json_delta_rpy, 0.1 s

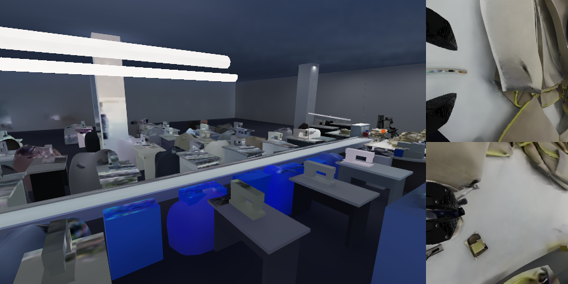R 591 -439 115, 32 -55 -77, -95 -23 -23, 9. L 242 266 73, 69 -25 -68, -34 -94 0, 68. Camera 5517 -7418 1355, -95 23 -21, 23 97 0

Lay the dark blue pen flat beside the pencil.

{"right": {"position": {"x": -0.3, "y": -4.5, "z": 7.7}, "rotation": {"roll": -0.1, "pitch": 0.0, "yaw": 0.1}, "grip": 0.05}}
